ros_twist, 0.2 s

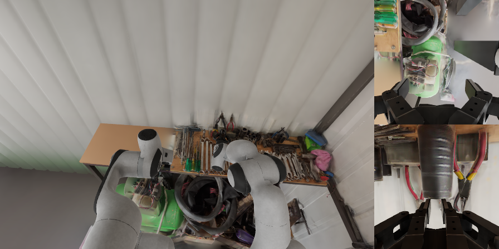R 767 -139 125, 97 -19 -13, 19 98 1, 18. L 327 249 304, 0 -1 -100, -100 -1 0, 85. Camera -63 76 1146, 66 5 -75, 8 -100 1

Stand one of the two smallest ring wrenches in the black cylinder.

right_twist: {linear: {x: -0.069, y: -0.008, z: 0.032}, angular: {x: 0.61, y: 0.10, z: -0.11}}
right_gripper: {position: 0.018}
left_twist: {linear: {x: 0.000, y: 0.000, z: 0.000}, angular: {x: 0.00, y: 0.00, z: 0.00}}
left_gripper: {position: 0.085}
